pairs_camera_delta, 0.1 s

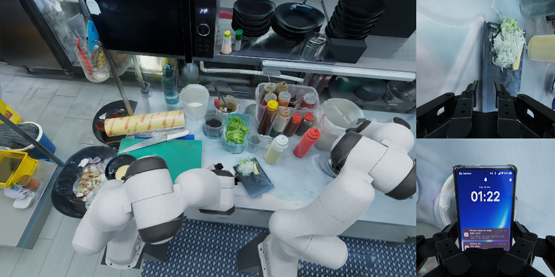R 756 113 1172, -2 53 85, -43 76 -49, 74. L 148 223 1171, 62 13 77, 65 -63 -42, 22. Camera 1165, 2 -53 -85

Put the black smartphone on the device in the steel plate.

R: position x=+5 y=+9 z=+29 rotation rx=+0.0 ry=+0.1 rz=+0.0 grip=-40 | L: position x=-2 y=+2 z=+10 rotation rx=+0.0 ry=+0.8 rz=+1.4 grip=-1
